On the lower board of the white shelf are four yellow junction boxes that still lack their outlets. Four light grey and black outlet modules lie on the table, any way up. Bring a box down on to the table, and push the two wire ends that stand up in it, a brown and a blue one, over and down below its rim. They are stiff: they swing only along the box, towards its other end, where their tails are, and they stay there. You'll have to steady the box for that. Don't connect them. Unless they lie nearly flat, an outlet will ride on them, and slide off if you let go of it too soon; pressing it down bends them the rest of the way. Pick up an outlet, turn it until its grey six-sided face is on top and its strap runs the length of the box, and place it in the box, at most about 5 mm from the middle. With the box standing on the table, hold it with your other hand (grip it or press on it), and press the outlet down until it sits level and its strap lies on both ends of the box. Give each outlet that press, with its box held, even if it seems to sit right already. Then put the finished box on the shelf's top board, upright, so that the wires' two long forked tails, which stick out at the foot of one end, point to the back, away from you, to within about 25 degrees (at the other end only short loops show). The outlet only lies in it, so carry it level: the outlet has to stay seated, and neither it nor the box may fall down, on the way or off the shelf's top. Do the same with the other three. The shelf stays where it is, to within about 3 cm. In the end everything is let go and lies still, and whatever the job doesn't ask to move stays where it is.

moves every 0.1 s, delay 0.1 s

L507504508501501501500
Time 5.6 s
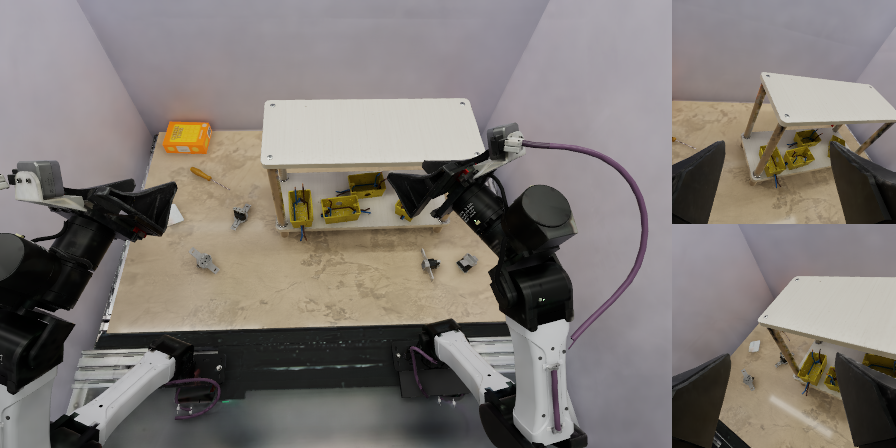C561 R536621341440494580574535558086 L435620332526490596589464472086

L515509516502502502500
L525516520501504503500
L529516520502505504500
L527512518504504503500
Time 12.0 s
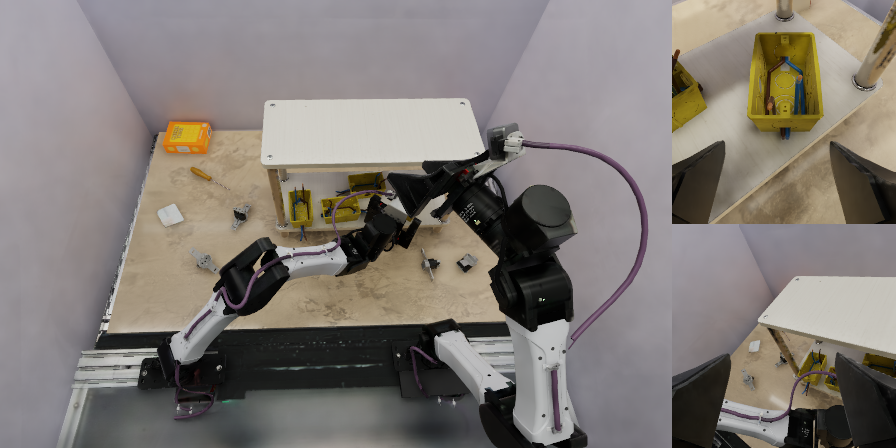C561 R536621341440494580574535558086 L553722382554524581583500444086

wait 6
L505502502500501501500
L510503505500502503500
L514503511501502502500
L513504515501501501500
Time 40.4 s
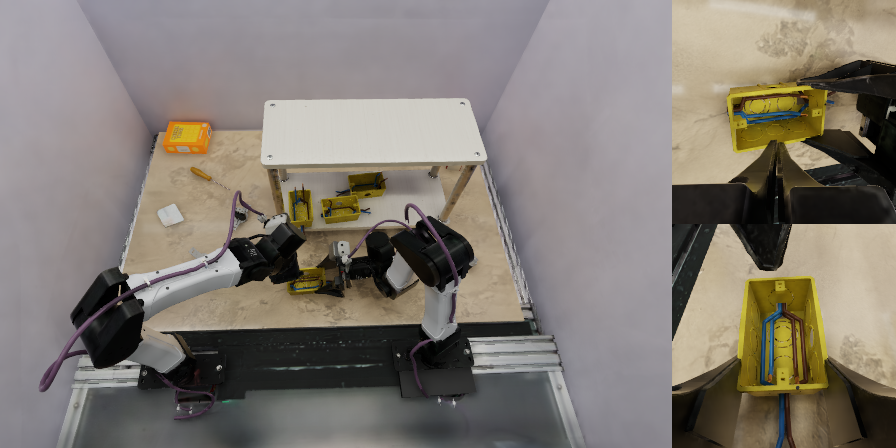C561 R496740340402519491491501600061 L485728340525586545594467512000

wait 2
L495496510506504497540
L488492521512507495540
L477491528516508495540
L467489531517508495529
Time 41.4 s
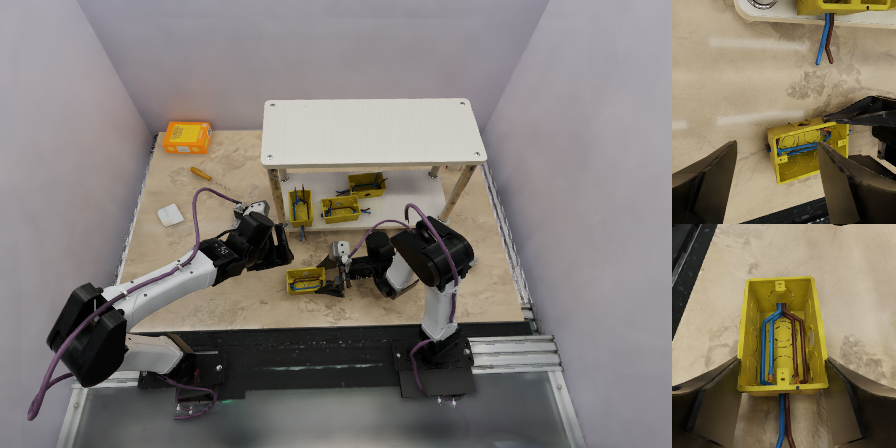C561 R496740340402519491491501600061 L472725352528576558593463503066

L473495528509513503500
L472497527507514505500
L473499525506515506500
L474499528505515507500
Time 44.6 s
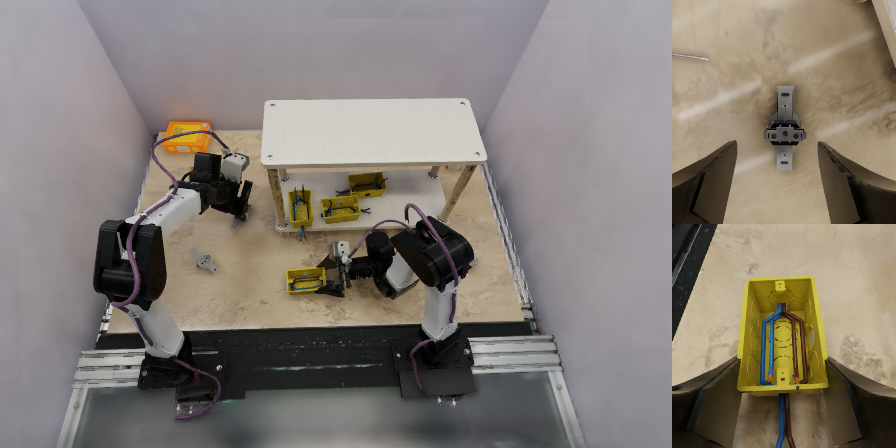C561 R496740340402519491491501600061 L437732395522578558593501464066

hold
hold
hold
hold
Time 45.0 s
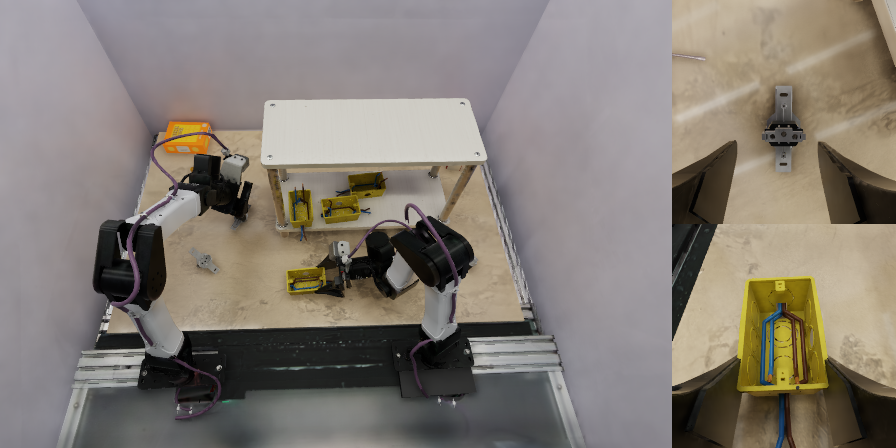C561 R496740340402519491491501600061 L437733395523578558593500464066

hold
hold
hold
L501508501502501499500
L503514502503501499500
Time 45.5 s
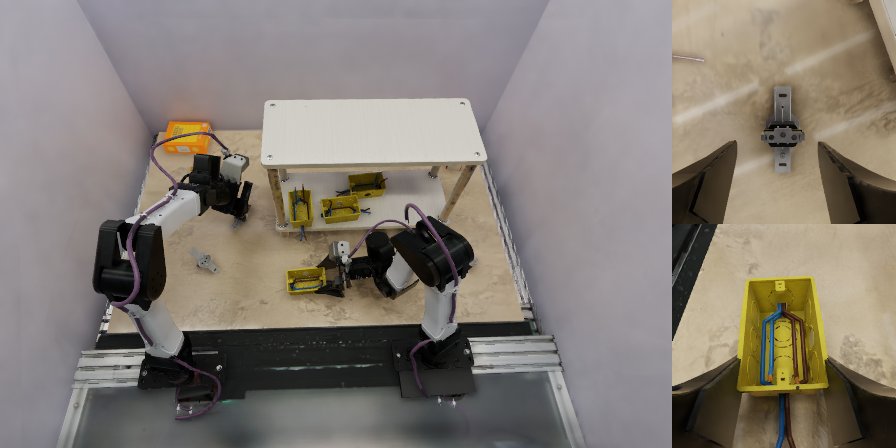C561 R496740340402519491491501600061 L438733395524578558593499464066

L504517503504502498500
L504515505504502499500
L504510507505501499500
L503507507504501499500
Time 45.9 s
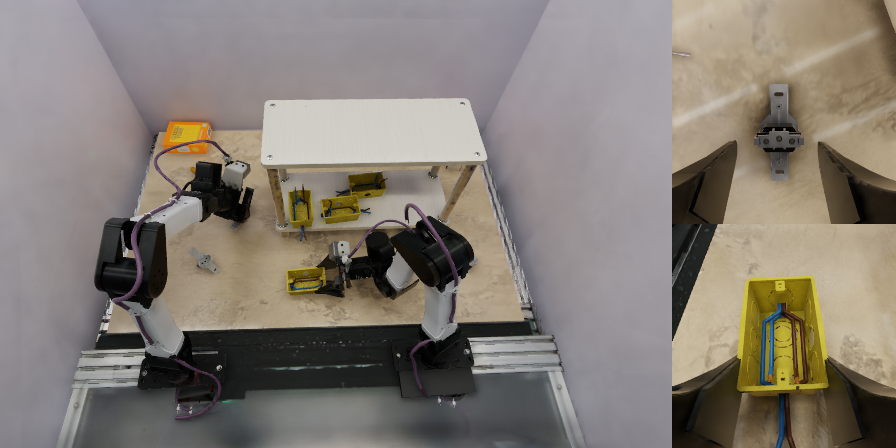C561 R496740340402519491491501600061 L438739394525577559593498463066

L503506506504501499500
L503505505503501500500
L502506503
L502507503
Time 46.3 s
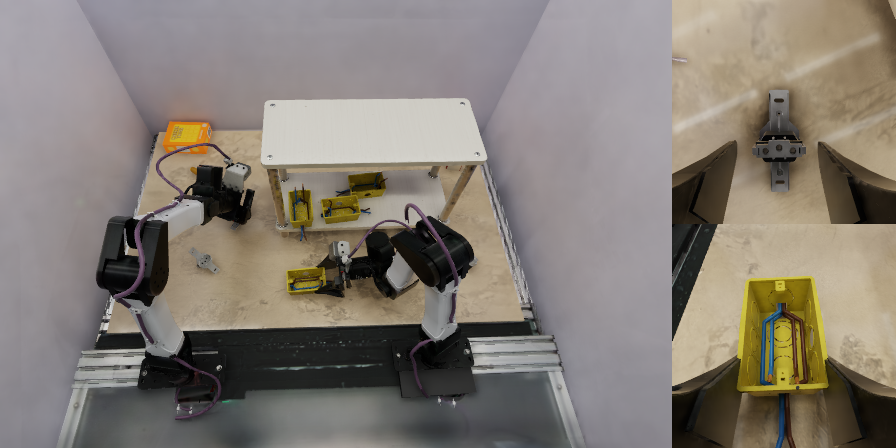C561 R496740340402519491491501600061 L439741395526575561593499463066

L502507503
L502505502
L501503502
L501500502
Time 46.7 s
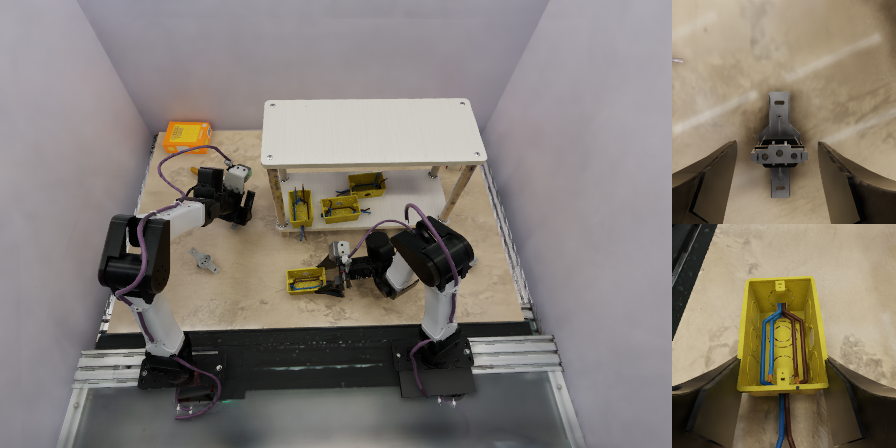C561 R496740340402519491491501600061 L439743395526575561593499463066

L501500502
L501500501
hold
hold
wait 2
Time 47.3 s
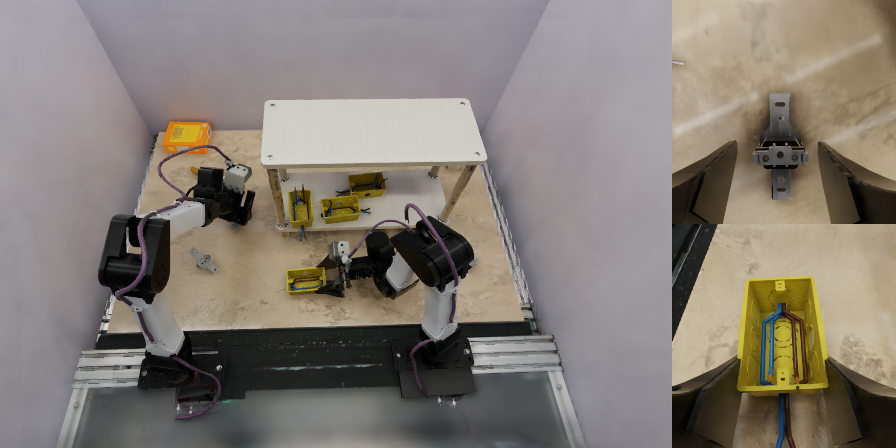C561 R496740340402519491491501600061 L439742396526574562593499462066

L501501500499500500460
L501500500499500500460
L501500500499500500460
L500499500500499500462
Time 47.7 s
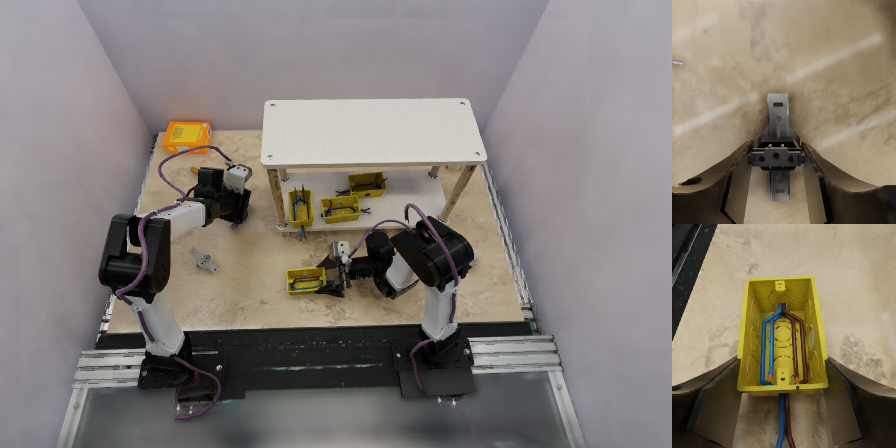C561 R496740340402519491491501600061 L439743396526575561592499462039

L500499500500499500462
L499499501500499500462
hold
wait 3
R500500500500500500526 L501486496497499499490
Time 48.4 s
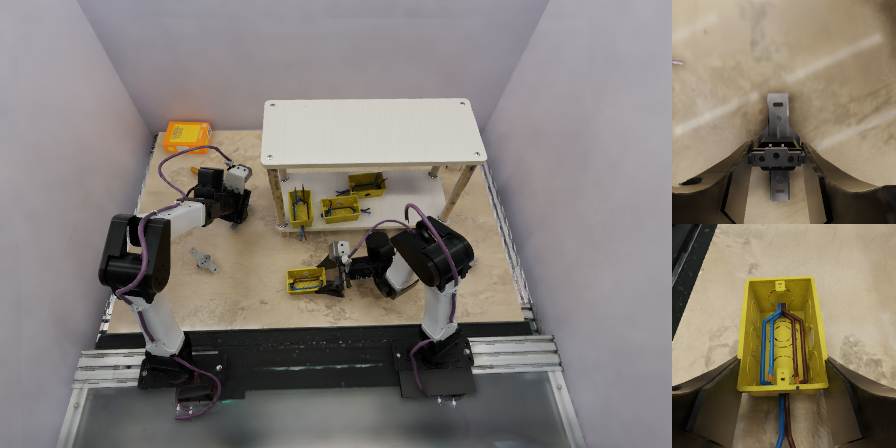C561 R496740340402519491491501600061 L439743396526575561592499462039

R500500500500500500526 L503473491494499497490
R500500500500500500525 L506469485493498491490
R500498501 L510467480494496484490
R507497496499497501500 L516463475495495477490
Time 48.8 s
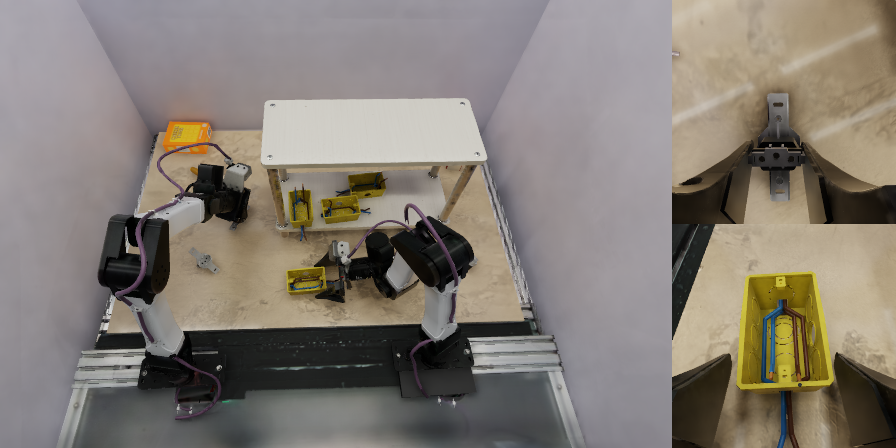C561 R497741339402520492492503600085 L439740394527578557593495463039

R515498491497495501500 L518464472495494472490
R520495491497495501500 L519467467494494470490
R522490495499495502500 L520470465493494469490
R520484499502496503500 L523470462493495469490
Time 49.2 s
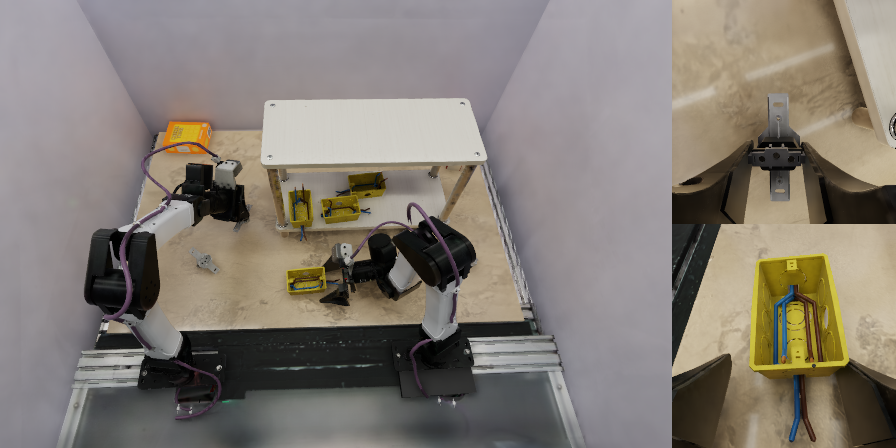C561 R500743337403522489491508599085 L443732387539572557592474470039

R519483499503496504500 L525469462493495469490
R519485498502496503500 L526469461493495469490
R520487497501496503500 L526468462493496469490
R519488499500499502500 L528468463492497469490
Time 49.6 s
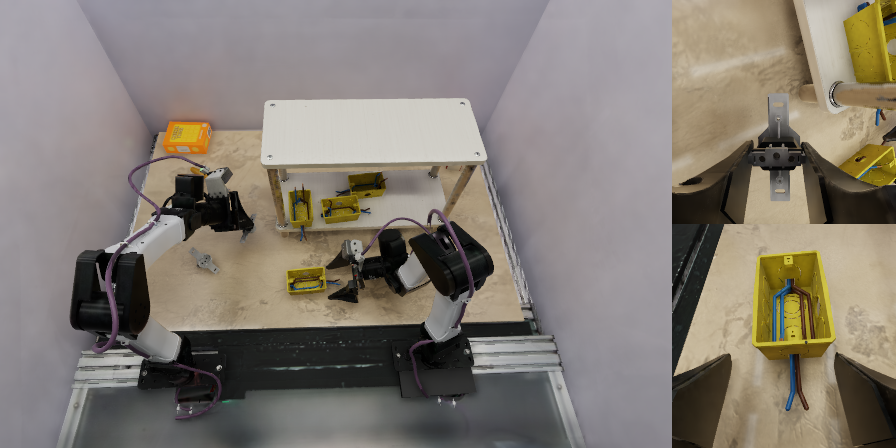C561 R506740339403521490491507599085 L449726376553565554584449480039

R518490501498502500500 L529468465492498469490
R514484500496506499500 L531467468493499469490
R511477497495508499500 L533467469493500469490
R507468496494510500500 L536466472494501469490
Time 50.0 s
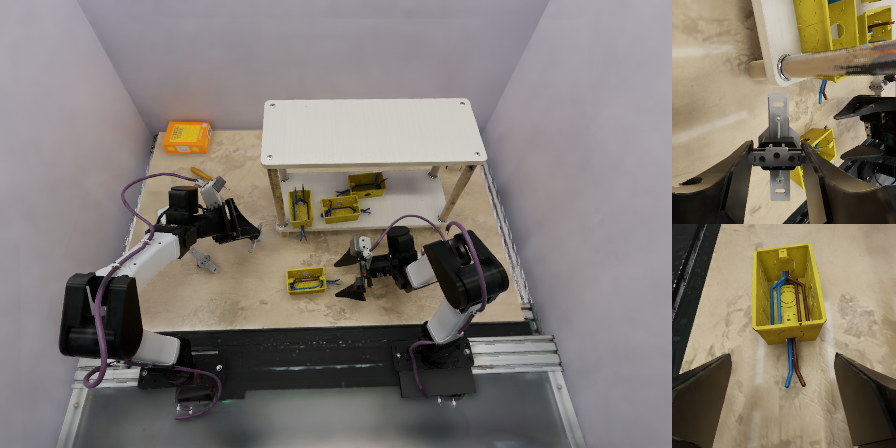C561 R510737339403522493495509599085 L455720366565555553569428490039

R505463498493513499500 L539465473495502469490
R503460500492514500500 L542465474494502469490
R502459499491515500500 L542466475493502470490
R501460496490515501500 L540465480492500470490
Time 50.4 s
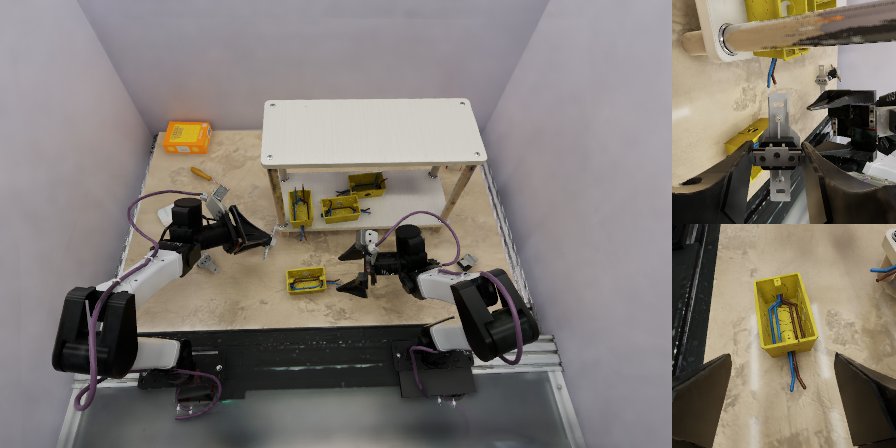C561 R511724339402521504506509599085 L465715359577541550548412498039

R500461496490516502500 L539465484492499470490
R500459497492515503500 L538464483492499470490
R499457499493515504500 L538464482492500470490
R499456500495513505500 L534470483492501473490
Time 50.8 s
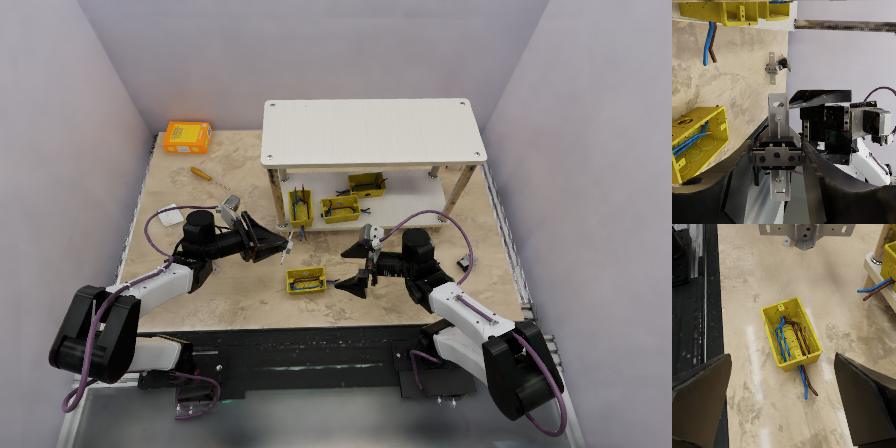C561 R511713336403519515518514597085 L477709353585525546524403508039

R498455501498512506500 L529474486492501477490
R498459502499510505500 L523477490494500481490
R499468503500508504500 L515479493497500485490
R499471504500506504500 L512482493498500487490
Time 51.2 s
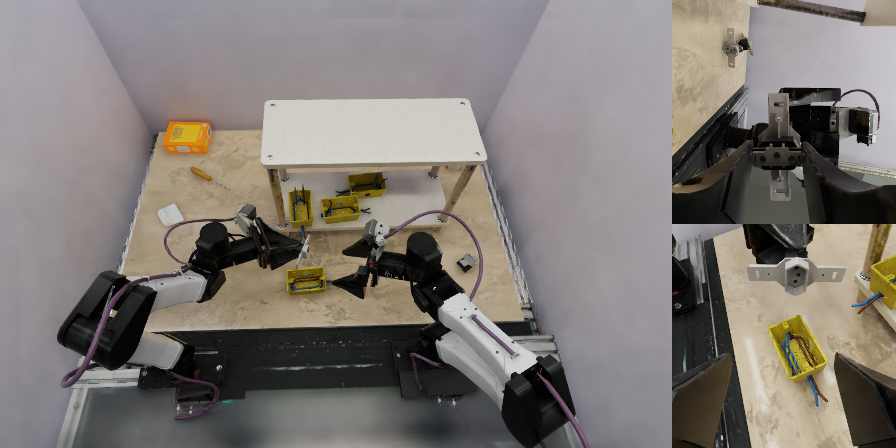C561 R511703334404516524526517595085 L487705348590512542505402518039

R499473504501505504500 L509485493498500489490
R499474504502505504500 L509488492498501491490
R498472503504504505500 L509490492499501492490
R498471503505504505500 L507491493499501493490
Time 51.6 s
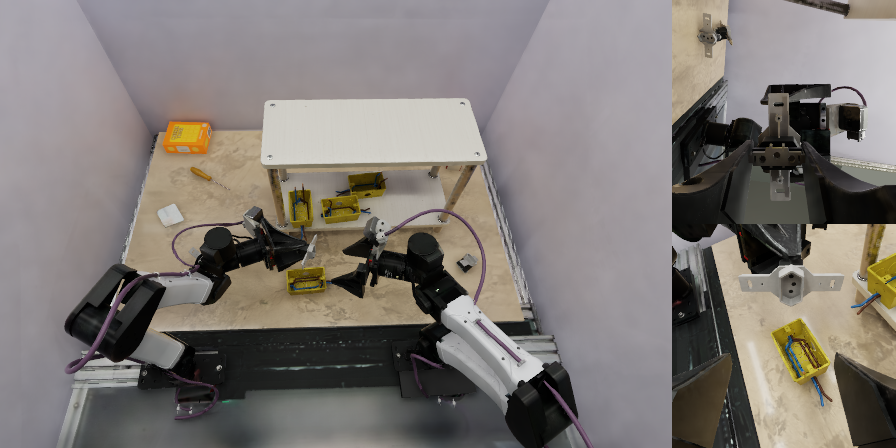C561 R511701334405517527530520593085 L491702346591506540497402521039

R499470503505503505500 L507492493499501493490
R499470503505503505500 L506492493500501494490
R499471504505503505500 L505492493500500494490
R499474503505502505500 L503494494501500496490
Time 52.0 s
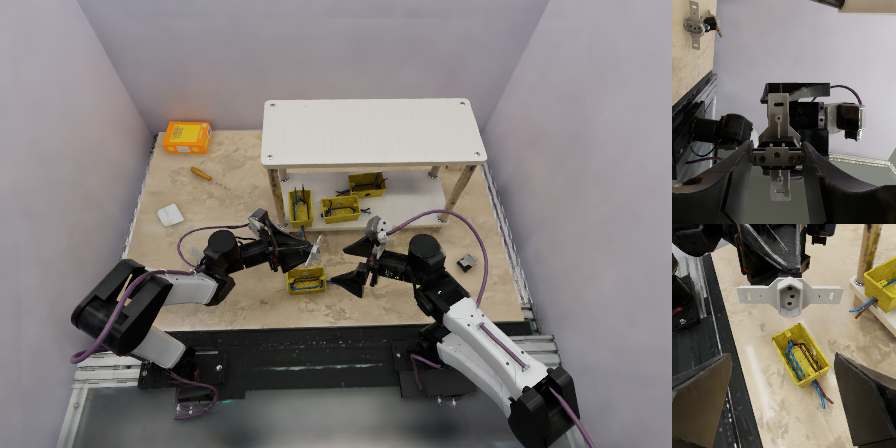C561 R511699334406515529532521593085 L493701345592503538493403524039

R498476503505502504500 L501495496501499497490
R499477503505501504500 L499496498
R498477503505501504500 L499497498
R499477504505501504500 L499498497
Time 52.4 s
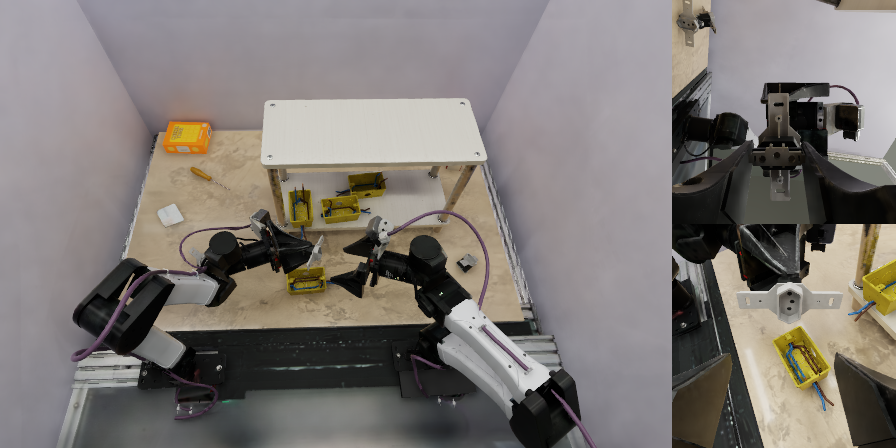C561 R511698333406514530532520592085 L494700345592501538491403525039

R499477504505501504500 L499498497
R499480503505501504500 L499498497
R500487502504500503500 L499497498
R500494502 L500497499
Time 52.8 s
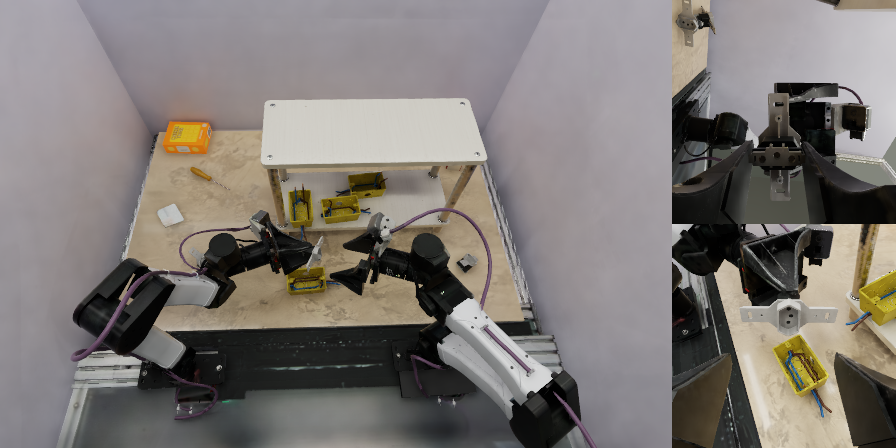C561 R510693334406511531533519593085 L494700344592500539490403524039

R500496502 L500498500
R500497502
R500498502
hold
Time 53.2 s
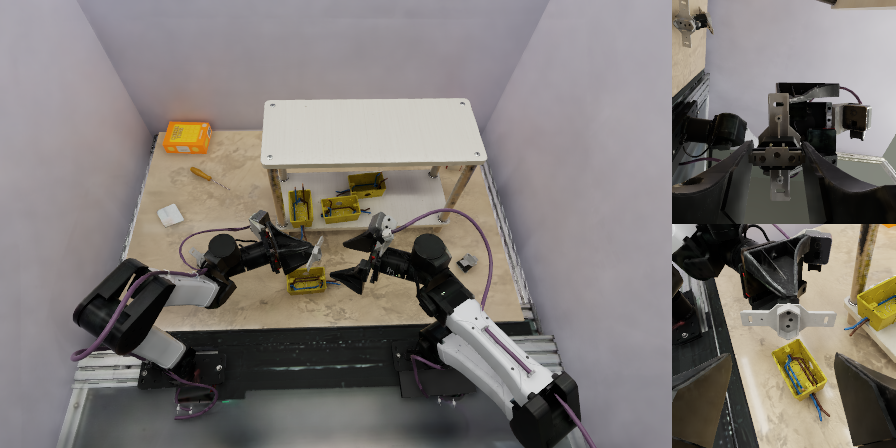C561 R510692334405509531532517593085 L494700344592499539490403523039

hold
hold
hold
hold
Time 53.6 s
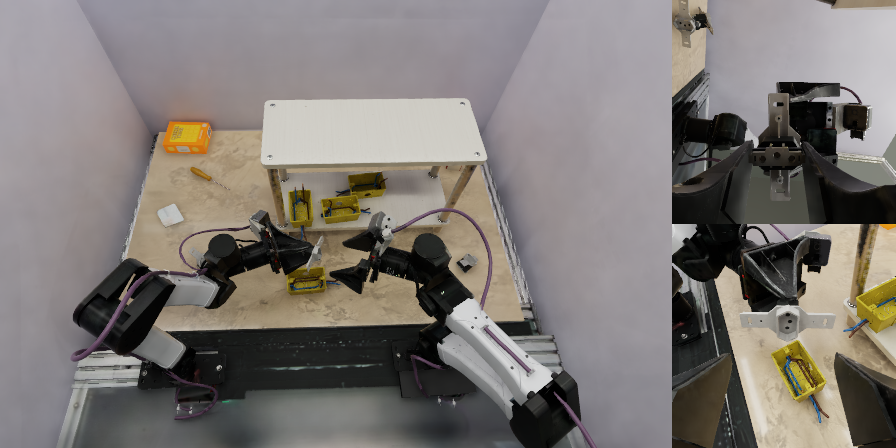C561 R510692334405509531532517593085 L494700344592499539490403523039

R492500506501502499460
R485499512502503499460
R485499515502504499470
R484501512502503500500
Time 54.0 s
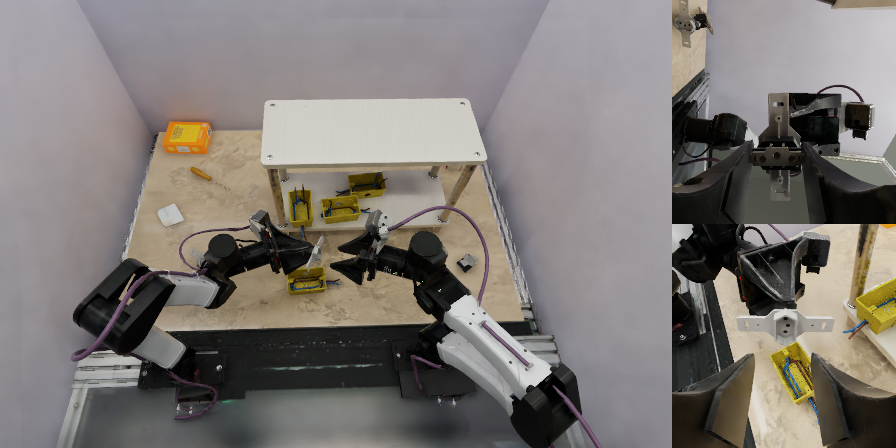C561 R508693336406510531533518593046 L494700344592499539490403523039

R487500509503503501500
R487499506503502501500
R487500504502501501500
R491500504
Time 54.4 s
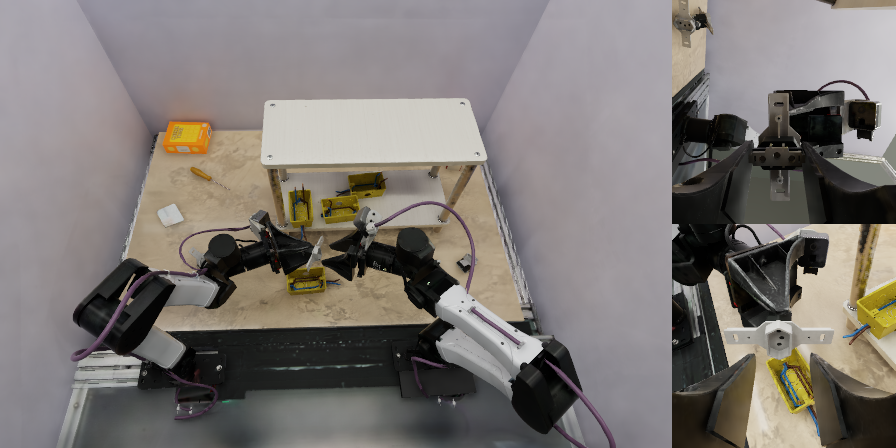C561 R503695338406512532533518592046 L494700344592499539490403523039

R492500502
R493500501501501500500
R492502500
R492504500499501499500
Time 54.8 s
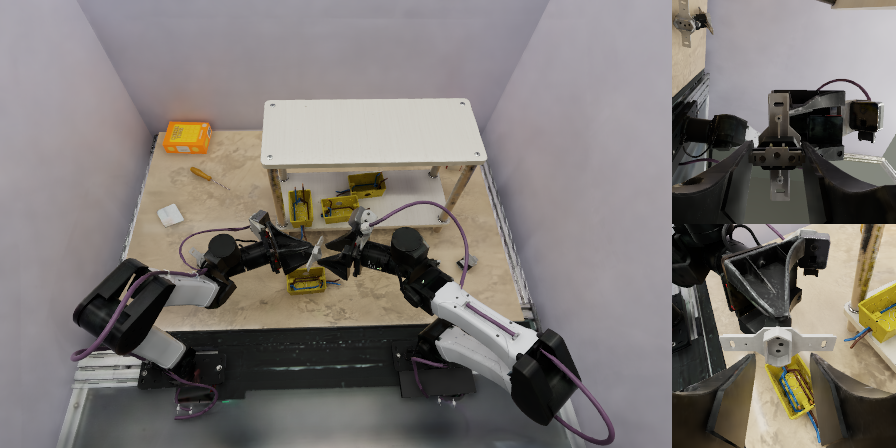C561 R501696339406512532534518593046 L494700344592499539490403523039

R494502501
R496499500
R497497501
R498496500
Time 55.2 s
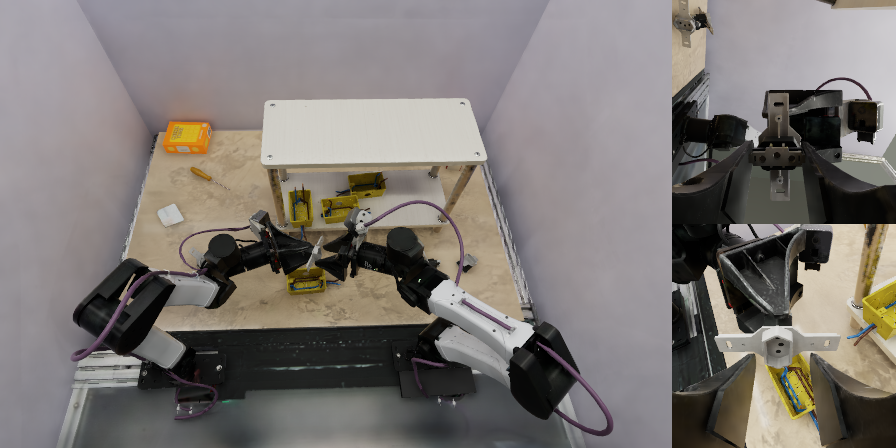C561 R500698339406514532534519592046 L494700344592499539490403523039

R498496500
R498497499
R498497499
R499497500
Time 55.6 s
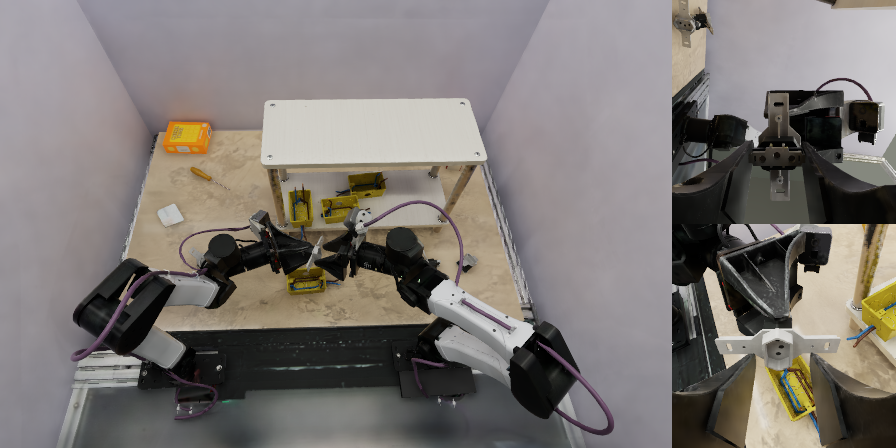C561 R500697339406514532534519592046 L494700344592499539490403523039

hold
hold
hold
hold
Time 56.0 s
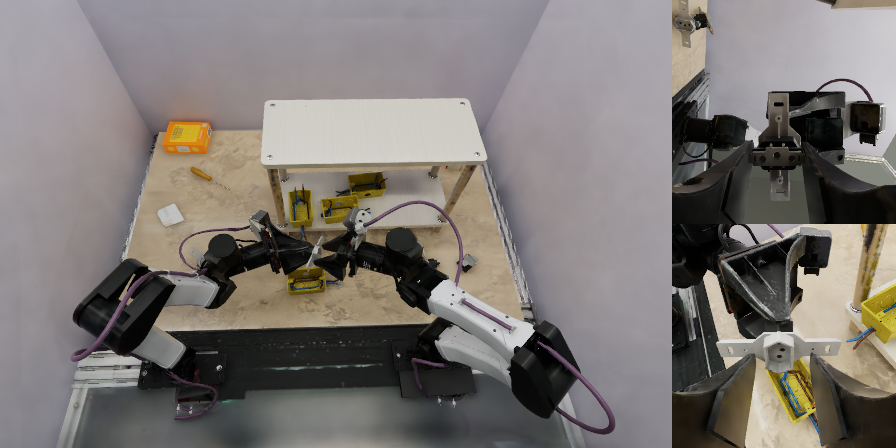C561 R499697339406514533535518592046 L494700344592499539490403523039

hold
R500500499501500500460
R500500499500500500460
R500500500500500500466
R500501500500500500478
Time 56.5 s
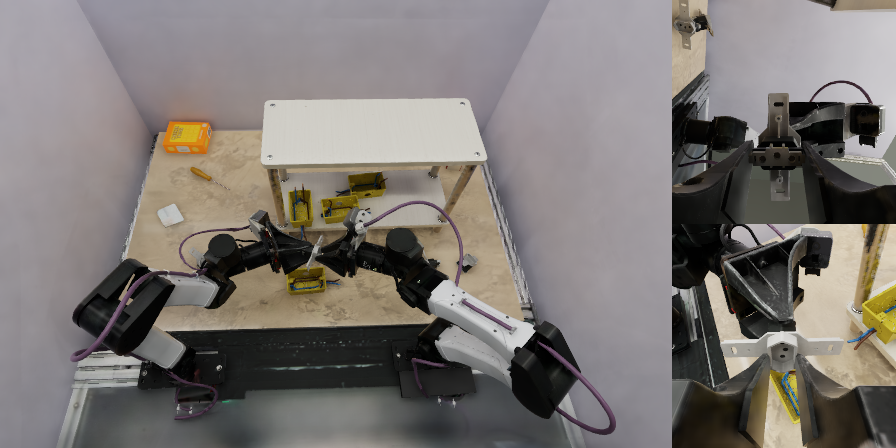C561 R499697339406513532534519592022 L494700344592500540489403523039

R500501500501500500478
R500501500500500500478
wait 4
L500500499500501500540
L500499499500501500540
L500499499500501500540
R501502500 L500500499500500500512
